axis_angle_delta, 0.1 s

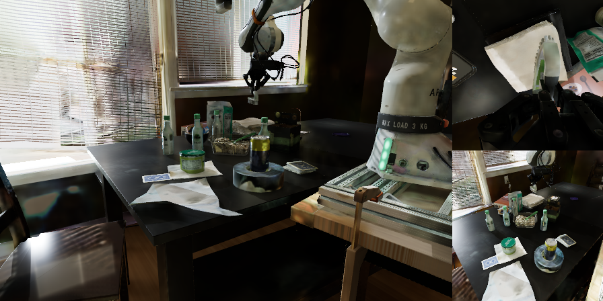R 732 -301 251, 32 -20 -93, 55 84 1, 13. Camera -184 778 309, 70 -67 -24, -70 -72 0

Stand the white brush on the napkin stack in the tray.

position: 3.1 -3.0 -1.9; rotation: 0.00 0.30 0.95 5.8; gripper: 0.0
